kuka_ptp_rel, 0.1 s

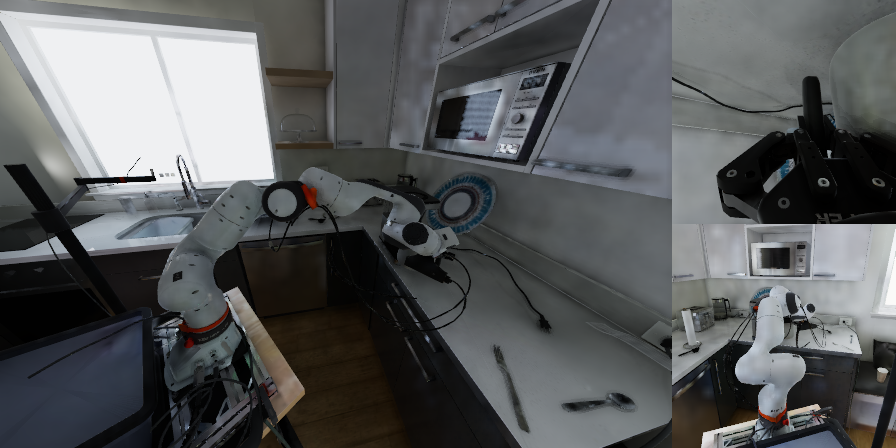R joints -14 45 -21 -78 88 150 -93, 779 -410 150, 80 -4 -59, 2 100 -4, 22. Camera 14 -583 619, 61 65 -45, 73 -69 0

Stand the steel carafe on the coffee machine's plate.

PTP_REL {A1 0.91, A2 0.45, A3 0.11, A4 0.65, A5 -0.51, A6 0.85, A7 1.26}
GRIP(0.0)
